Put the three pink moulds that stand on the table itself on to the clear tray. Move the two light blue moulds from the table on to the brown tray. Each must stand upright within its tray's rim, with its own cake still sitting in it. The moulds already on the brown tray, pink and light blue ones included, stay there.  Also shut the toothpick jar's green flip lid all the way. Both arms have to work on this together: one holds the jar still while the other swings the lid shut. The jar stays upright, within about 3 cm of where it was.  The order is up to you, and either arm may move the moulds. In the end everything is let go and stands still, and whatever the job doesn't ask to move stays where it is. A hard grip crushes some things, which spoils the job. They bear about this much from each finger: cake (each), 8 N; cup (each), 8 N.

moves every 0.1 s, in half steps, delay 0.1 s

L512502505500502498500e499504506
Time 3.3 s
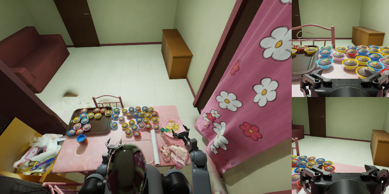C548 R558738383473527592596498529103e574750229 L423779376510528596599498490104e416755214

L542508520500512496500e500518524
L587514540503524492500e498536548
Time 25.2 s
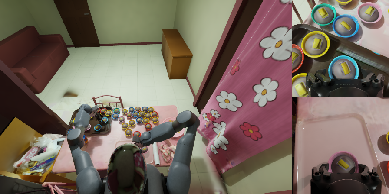C548 R463795352458591505512500599070e564668353 L377798435530594516548500412088e375705337

R500520502502502500519
R500510498500502500519e484492505
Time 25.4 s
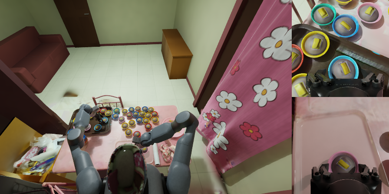C548 R463798353458591506513500599073e562670353 L378798435530594516548500412088e375705337

R500504496498500500514e484488503
hold
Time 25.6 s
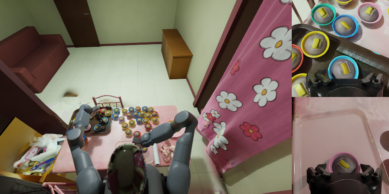C548 R463799352458591505513500599087e561670354 L378799435530594516548500412088e375705337

hold
hold
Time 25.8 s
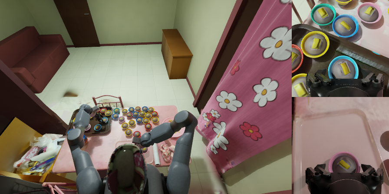C548 R463799352459591505513500599089e561669354 L378799435530594516548500412088e374705337

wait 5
R500466500 L502468500
R502434500 L502436500
R532406507502498500515 L540420506502506502494
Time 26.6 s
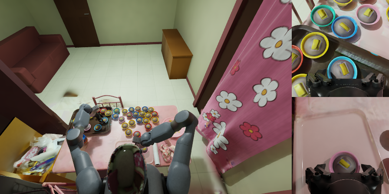C548 R463795352459591505513501599089e562666352 L378795434530594516548499412088e373703336

R566400508502498500515 L580426505502510502494
R581424513502500500510 L622458503500516500495
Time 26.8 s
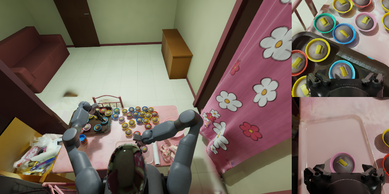C548 R468785353459591505512500599097e568659347 L382787435530594516547500412086e371699335

R583450512 L628484502500516500500
R552478505 L633498500500516500500
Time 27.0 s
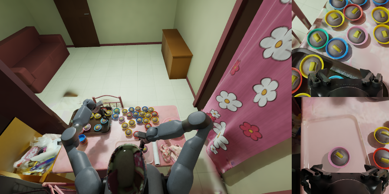C548 R476778355459591505512500599103e577654340 L395783435531594514543500410083e371697336

R514492503e495470488 L632496502500516500500
R500498496e478470500 L606514506500512500500
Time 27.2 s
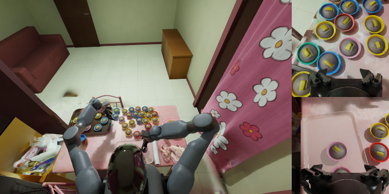C548 R480777355459591505513500599103e580651336 L408784435531594512538500407083e374697338

L580536507500508500500
L534532501
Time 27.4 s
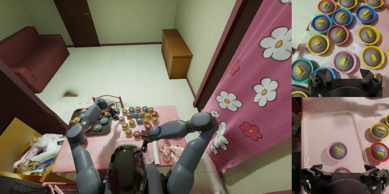C548 R480777355459591505513500599103e578649336 L419785437532594511534500406082e377698340

L504512498
L490498503
